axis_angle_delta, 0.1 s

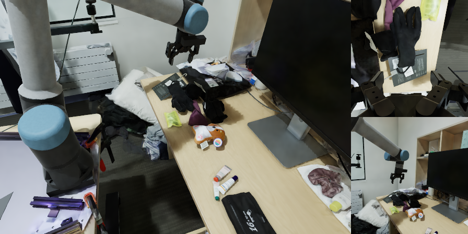R 505 280 206, -8 19 -98, -100 -4 8, 80. Camera 188 -497 648, 26 69 -68, 94 -35 0

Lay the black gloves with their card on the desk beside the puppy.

position: 0.1 0.1 0.2; rotation: 0.05 -0.95 0.31 0.3; gripper: 8.0
